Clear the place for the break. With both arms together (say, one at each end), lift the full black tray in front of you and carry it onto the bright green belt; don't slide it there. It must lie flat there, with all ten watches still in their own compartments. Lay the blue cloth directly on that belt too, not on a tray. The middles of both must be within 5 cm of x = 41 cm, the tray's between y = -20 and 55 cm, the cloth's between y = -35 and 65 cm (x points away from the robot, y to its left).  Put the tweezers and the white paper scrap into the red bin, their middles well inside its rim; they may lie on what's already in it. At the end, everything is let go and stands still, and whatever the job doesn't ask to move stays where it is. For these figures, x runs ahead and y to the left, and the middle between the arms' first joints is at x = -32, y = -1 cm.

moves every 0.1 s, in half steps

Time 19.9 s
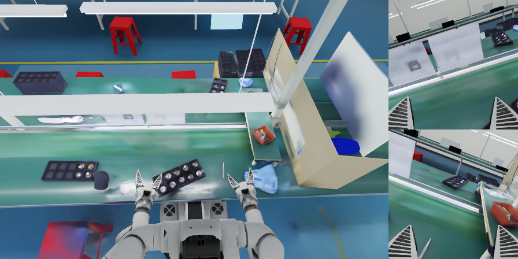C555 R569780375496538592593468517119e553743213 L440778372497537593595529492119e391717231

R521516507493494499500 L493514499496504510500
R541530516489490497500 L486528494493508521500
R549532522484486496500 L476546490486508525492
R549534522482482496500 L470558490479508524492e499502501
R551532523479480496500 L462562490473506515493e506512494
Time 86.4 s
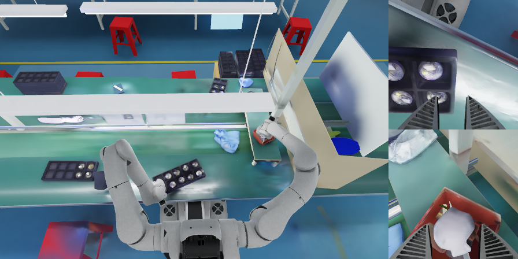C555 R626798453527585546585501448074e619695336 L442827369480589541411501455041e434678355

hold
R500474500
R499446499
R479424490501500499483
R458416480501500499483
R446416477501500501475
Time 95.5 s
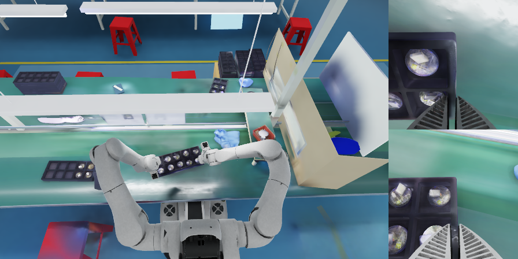C555 R518826422487589544596500527010e594702356 L435826411488589544404500473010e429669350

R500504525 L493502549
R498504524499506499490 L493502549500506500491
R498506530497510500491 L494502565501510501491e483522503
R501504524500508500490 L495500552501508501491e473524498
R497504523500506500491 L493506544499506499491
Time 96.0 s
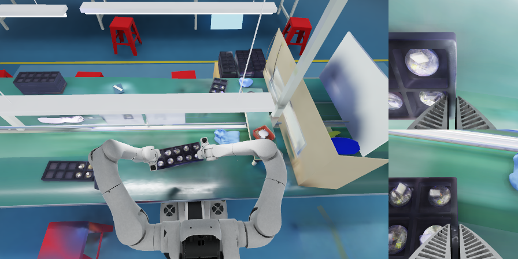C555 R518826429490589545598500521010e590704358 L434826424491589545402500480010e425673351

R496504530499508499491 L493504561499508499491
R498504527499506499491 L494500551500506500491
R500506523499506499491 L497502551501508501491e491528506
R498506530499510499491 L497502565501510501491e491536508
R494504523497506500491 L491506545
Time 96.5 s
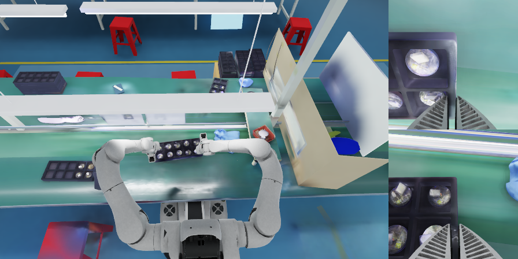C555 R517826438494589546599500513010e585707359 L433826439494589546401500487010e426679353

R494506523497506500491 L493508544497506500491
R497504531499510499491 L495504561500510500491
R498504524500508500491 L495502549500508500491
R500506523499506499491 L497504548499508501491
R497506531499508499491 L498504564499510501491e531548517
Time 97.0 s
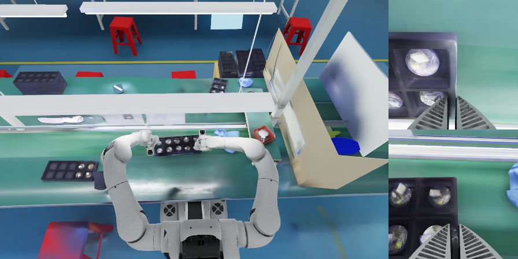C555 R516826446496589546600501506010e579710360 L432826452497589546400501493010e432687356

R498504524499506499491 L497504548501508501491e521540513
R497516517499504499491 L494520534
R496524527499504499491 L495522544499504501491
R496532527 L495530541
R500538520 L497538528
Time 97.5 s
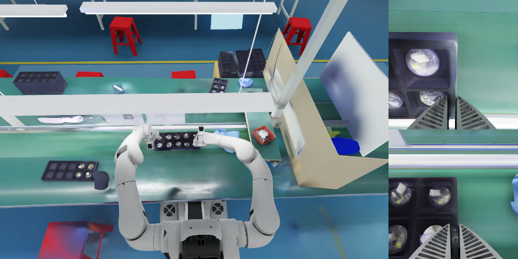C555 R515830453498589546600500503010e571716361 L431830463499589546400501497010e441701359

R500538511 L498538516
R501534507 L499534510
R501528499 L500528503
R503522494 L503524497
R503514494 L501514499e506516497
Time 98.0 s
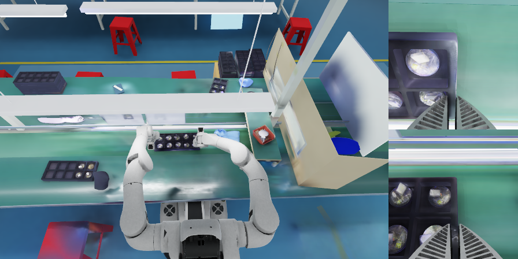C555 R515836455499589546600500502010e566722360 L431836466498589546400500497010e449716358

R504506496 L501504499
R501504496500500500515 L499504496499500499515
R501504496499500501515 L499502499500500500515
R501502499500500500513 L501500501501500499513
hold
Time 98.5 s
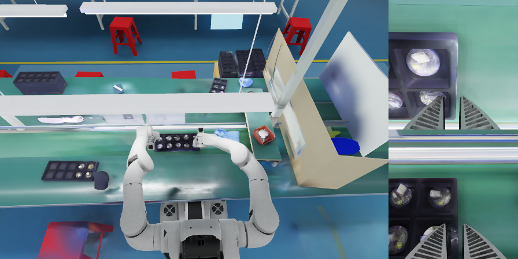C555 R515836455498589546600501503023e566722360 L431837465499589546400500497023e449716358

hold
Le507504499
Le510508499
R503482497 L503478500
R501464496 L501464496
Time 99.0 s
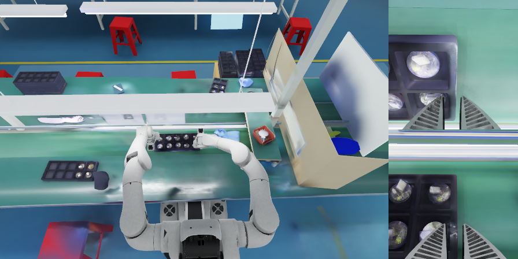C555 R515836453499589545600500503023e568720360 L431836464499589545400500497024e447711359

R501436496 L501434493
R499420490 L499418493e442388498
R499410487 L496406490e439388490
R499404487 L490406482
R499436496 L494440489
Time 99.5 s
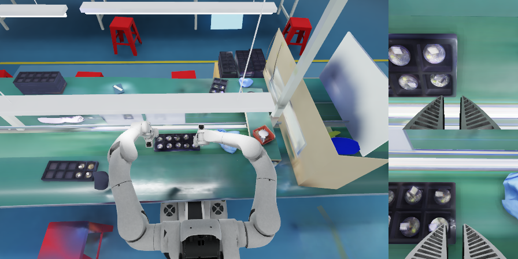C555 R515819449499589545600500503023e575708361 L432818460499589545400500498024e436688358

R499470504 L496472499
R499492504 L494498497
R497494503 L494500497
R497494503 L493502496
R497494503 L494502494
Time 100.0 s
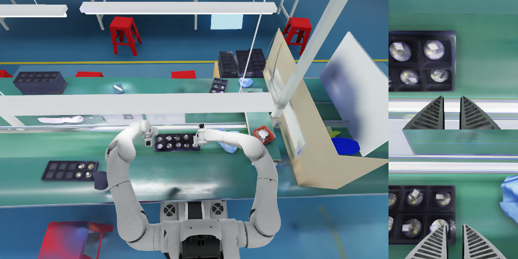C555 R515817449499589546600500503023e576706361 L431816460499589546400500498024e435686357

R499496501
hold
hold
hold
hold
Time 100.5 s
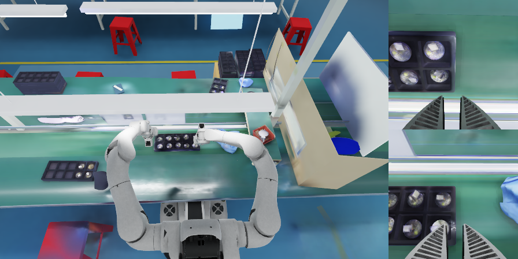C555 R515816449499589546600500503023e576706361 L431816460499589546400500497024e435685357

hold
hold
hold
hold
hold
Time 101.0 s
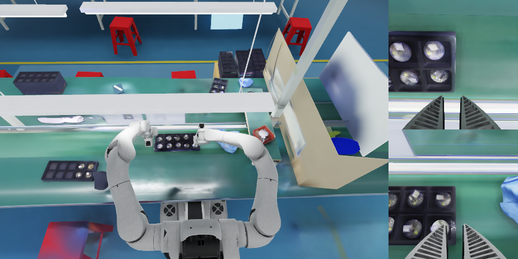C555 R515816449499589546600500503023e576706361 L431816460499589546400500497024e435685357

hold
hold
hold
hold
hold
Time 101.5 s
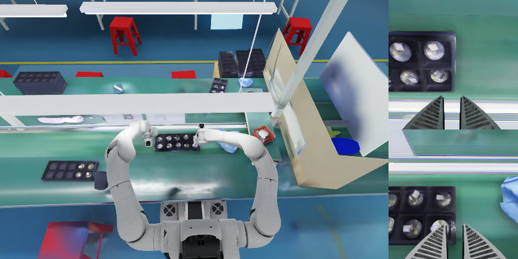C555 R515816449499589546600500503023e576706361 L431816460499589546400500497024e435685357

done
